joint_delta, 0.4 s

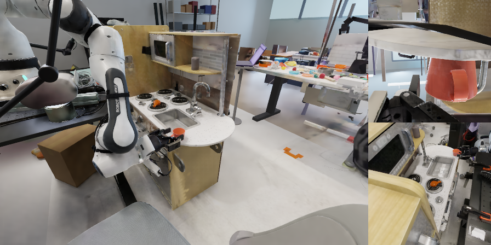R joints -32 92 -30 -85 141 74 -157, 494 -395 30, 98 21 -6, -21 98 -2, 84. Camera 186 -949 447, 46 74 -49, 85 -53 0

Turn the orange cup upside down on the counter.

R498511509530509528523495
